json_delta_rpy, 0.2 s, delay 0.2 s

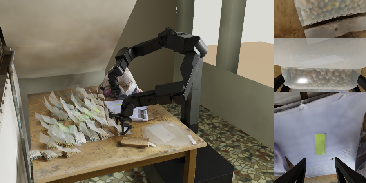R 445 -134 83, -19 4 -98, -19 -98 0, 48. L 535 272 20, 29 1 -96, 5 -100 0, 90. Camera 940 1689 808, -32 -88 -34, -94 34 0

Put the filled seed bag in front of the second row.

{"right": {"grip": 0.50}, "left": {"position": {"x": 0.0, "y": -0.3, "z": 0.0}, "grip": 0.83}}
